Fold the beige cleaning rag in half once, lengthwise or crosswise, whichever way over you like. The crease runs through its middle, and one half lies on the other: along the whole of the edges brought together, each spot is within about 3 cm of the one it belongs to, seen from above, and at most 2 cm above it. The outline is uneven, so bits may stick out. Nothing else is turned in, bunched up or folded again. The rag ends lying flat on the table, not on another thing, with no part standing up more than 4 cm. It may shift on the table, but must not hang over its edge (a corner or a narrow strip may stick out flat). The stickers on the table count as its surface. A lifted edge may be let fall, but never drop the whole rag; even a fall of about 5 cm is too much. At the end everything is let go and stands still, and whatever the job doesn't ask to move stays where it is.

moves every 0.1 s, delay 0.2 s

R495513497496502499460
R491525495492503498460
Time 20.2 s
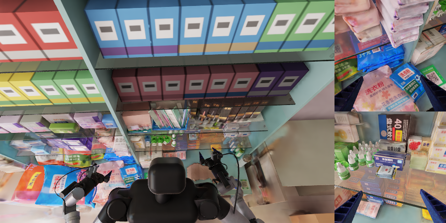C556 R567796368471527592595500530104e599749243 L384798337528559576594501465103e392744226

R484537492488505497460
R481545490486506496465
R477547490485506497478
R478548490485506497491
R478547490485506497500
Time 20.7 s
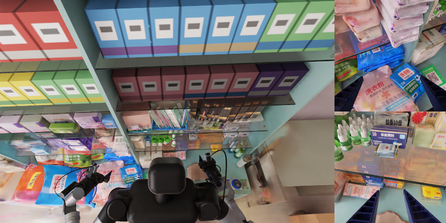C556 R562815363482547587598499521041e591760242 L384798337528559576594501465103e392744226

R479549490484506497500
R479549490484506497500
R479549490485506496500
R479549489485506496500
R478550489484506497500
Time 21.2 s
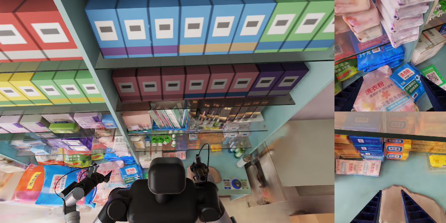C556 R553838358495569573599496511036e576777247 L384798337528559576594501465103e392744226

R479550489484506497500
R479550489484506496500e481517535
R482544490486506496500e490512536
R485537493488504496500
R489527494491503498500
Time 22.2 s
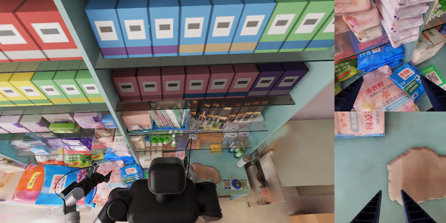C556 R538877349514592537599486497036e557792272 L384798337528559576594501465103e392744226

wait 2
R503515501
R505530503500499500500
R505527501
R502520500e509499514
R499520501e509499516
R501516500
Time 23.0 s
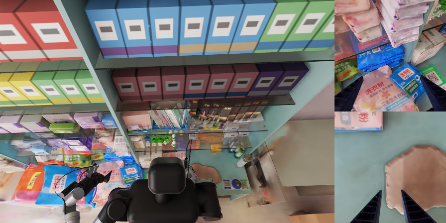C556 R540886350514592537599486497036e557792275 L384798337528559576594501465103e392744226

R500511499
R499505501
R498502501e507499508
R498500501501500500464e507498507
R501500501500499499464
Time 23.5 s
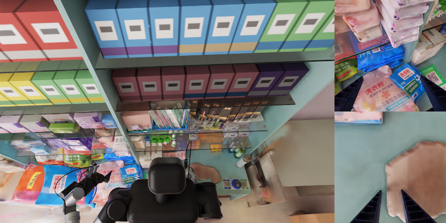C556 R540892349514592537599486497036e559792279 L384798337528559576594501465103e392744226

R499500500500500500479
R500500500500500500491
R499500500500500500491
R499500500500500500491
R500489500
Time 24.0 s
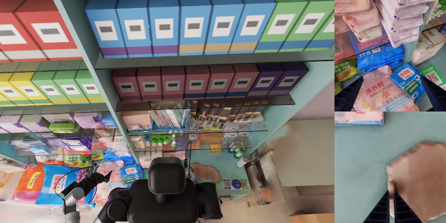C556 R540892350514592537599486498009e561791280 L384798337528559576594501465103e392744226

R501478500
R502473500
R503473500
R502484501
R501495501e506498502
hold
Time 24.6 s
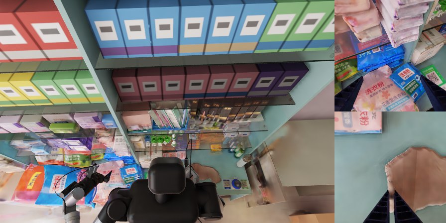C556 R540881350514592537599486498009e565790278 L384798337528559576594501465103e392744226

hold
hold
hold
R506486500500500502492
R512471499500500503492
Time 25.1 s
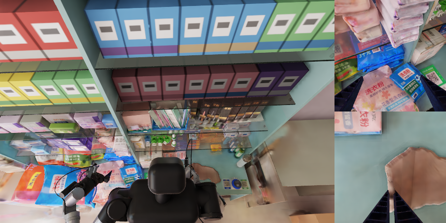C556 R540881350514592537599486498009e567790278 L384798337528559576594501465103e392744226

R523461499501502504492
R527458497501503506492
R534459497501504505492
R536462497501505505492
R542468497501505505492
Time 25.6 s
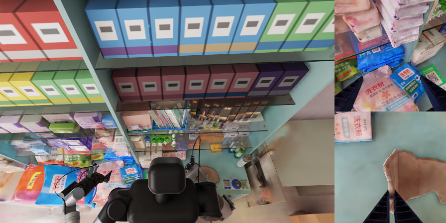C556 R550865348508593536600494495009e579784273 L384798337528559576594501465103e392744226

R547473496501505504492
R551482495502505504492
R553489495502505505492
R556500493501506504492
R556506493501506504492
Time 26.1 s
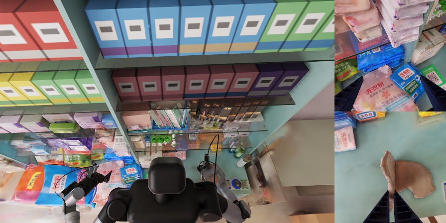C556 R572851346501593538599504487009e594771265 L384798337528559576594501465103e392744226

R553516492500505504492
R553523493500506504492
R546532493500505503492
R542537493500503501492
R530537495
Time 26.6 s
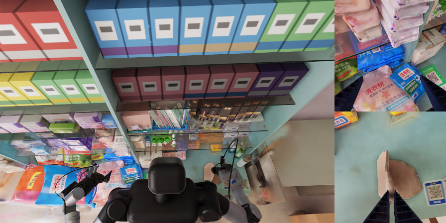C556 R597858344495592539597514480009e601762262 L384798337528559576594501465103e392744226

R522535495
R512526497
R508518498
R503509500
R500504499
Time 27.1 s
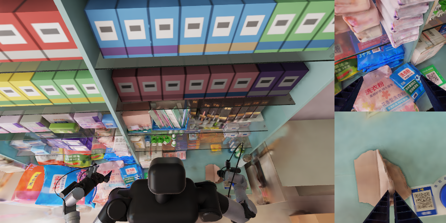C556 R610874342496592539597514478009e599766267 L384798337528559576594501465103e392744226

hold
hold
hold
R500501500500500500527
R500501500500500500528
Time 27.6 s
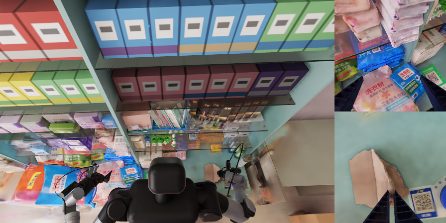C556 R610875342496592539596514478009e599767268 L384798337528559576594501465103e392744226

R500500500500500500520
hold
hold
hold
hold
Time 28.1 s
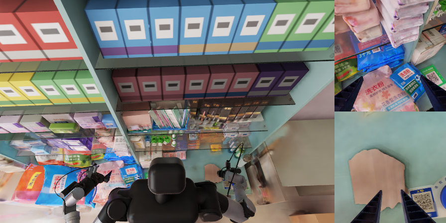C556 R610875342496592539596514478035e599767268 L384798337528559576594501465103e392744226

R499493498
R497485497
R496470493
R494458491
R494460492
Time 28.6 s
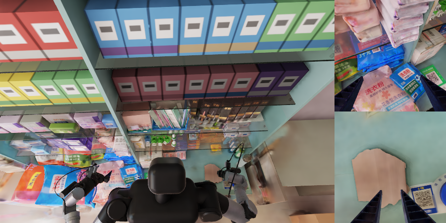C556 R609873341495592539596515477035e600766266 L384798337528559576594501465103e392744226

R495467493
R497483496
R500495499
hold
hold
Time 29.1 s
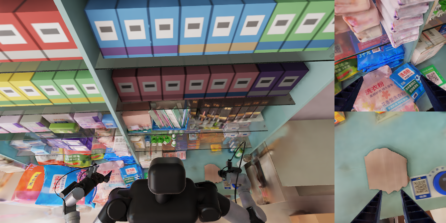C556 R606856338495592539596514477035e604755258 L384798337528559576594501465103e392744226

hold
hold
hold
hold
hold
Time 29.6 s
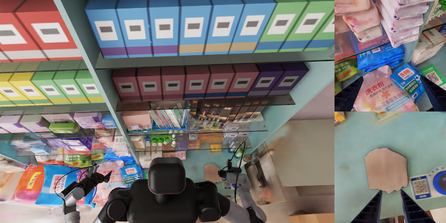C556 R606856338495592539596514478035e604755258 L384798337528559576594501465103e392744226

hold
hold
hold
hold
hold
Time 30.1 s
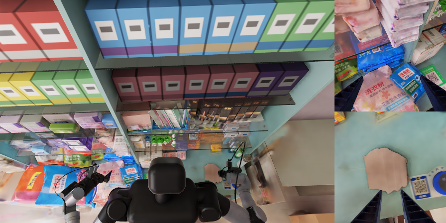C556 R606856338496592539596514478035e604755258 L384798337528559576594501465103e392744226

done
